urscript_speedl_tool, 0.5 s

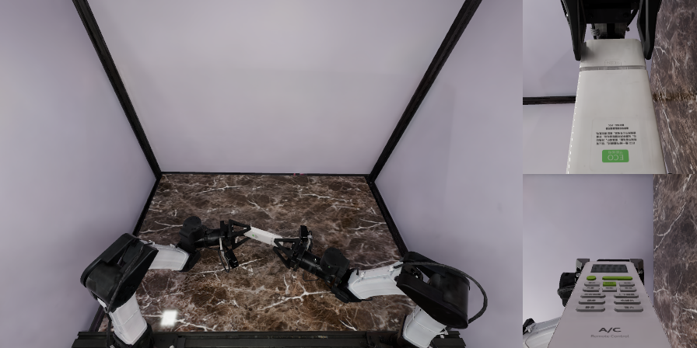R 72 703 345, -88 0 48, 1 100 2, 54. L -30 702 392, 99 0 17, 0 100 0, 54. Camera 874, 2 72 69, 100 -3 0

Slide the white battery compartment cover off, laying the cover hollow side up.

speedl(in_tool([-0.012, 0.024, -0.037, -0.10, 0.01, -0.29]), a=5) # right
rq_move(140) # right
speedl(in_tool([-0.012, 0.016, -0.048, -0.11, -0.04, -0.18]), a=5) # left
rq_move(137) # left
